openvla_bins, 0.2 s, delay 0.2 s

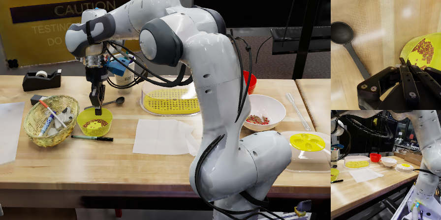R -230 6 1500, -2 94 34, -8 34 -94, 3. Camera 917, 0 -81 -59

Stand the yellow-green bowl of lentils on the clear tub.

137 112 115 128 128 128 0
